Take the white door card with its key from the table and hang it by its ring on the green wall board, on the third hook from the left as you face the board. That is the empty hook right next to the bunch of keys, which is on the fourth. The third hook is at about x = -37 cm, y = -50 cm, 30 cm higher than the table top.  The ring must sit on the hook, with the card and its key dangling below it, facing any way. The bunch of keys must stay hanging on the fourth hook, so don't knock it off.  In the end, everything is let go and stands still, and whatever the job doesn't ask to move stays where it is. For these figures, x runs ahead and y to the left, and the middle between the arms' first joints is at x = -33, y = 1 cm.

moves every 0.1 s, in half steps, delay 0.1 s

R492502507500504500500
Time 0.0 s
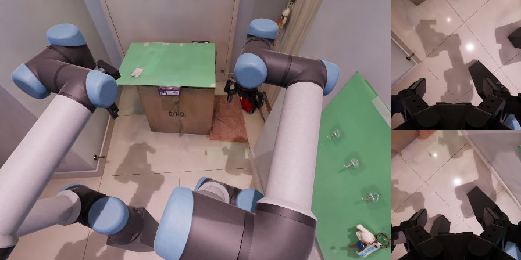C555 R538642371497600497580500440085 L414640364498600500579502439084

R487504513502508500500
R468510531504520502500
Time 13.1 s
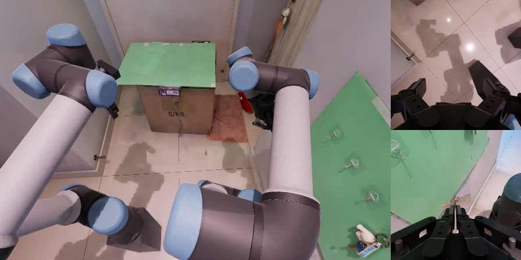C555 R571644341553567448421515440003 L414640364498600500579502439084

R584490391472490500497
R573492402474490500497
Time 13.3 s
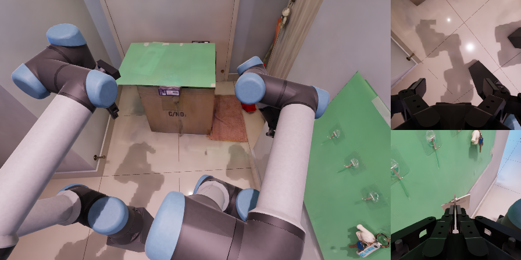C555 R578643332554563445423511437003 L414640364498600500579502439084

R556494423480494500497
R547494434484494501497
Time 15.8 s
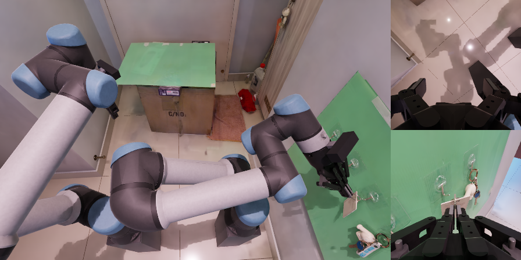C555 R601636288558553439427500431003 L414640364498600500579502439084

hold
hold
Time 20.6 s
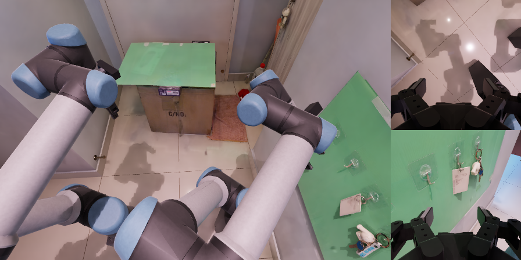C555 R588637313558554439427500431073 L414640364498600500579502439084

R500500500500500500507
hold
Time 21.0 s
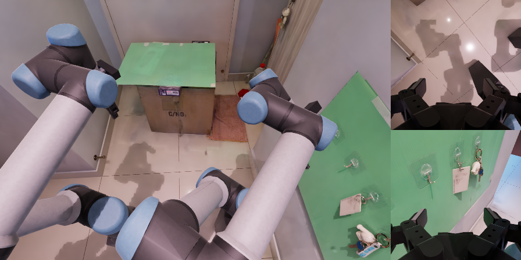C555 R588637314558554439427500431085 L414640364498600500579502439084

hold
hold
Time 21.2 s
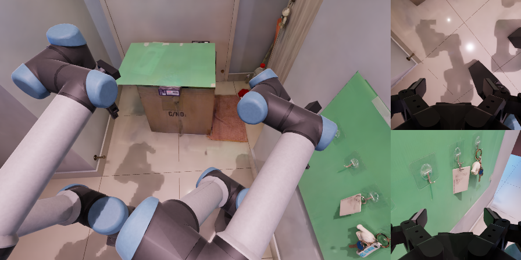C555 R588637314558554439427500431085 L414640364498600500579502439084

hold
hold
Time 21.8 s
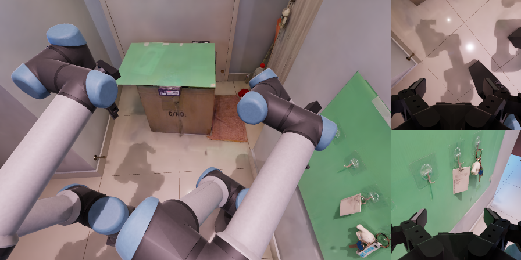C555 R588637314558553438427500431085 L414640364498600500579502439084

hold
hold
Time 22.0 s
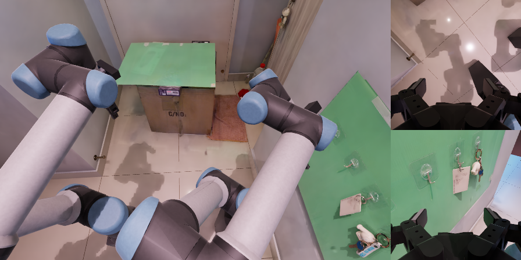C555 R588637314558553438427500431085 L414640364498600500579502439084

done
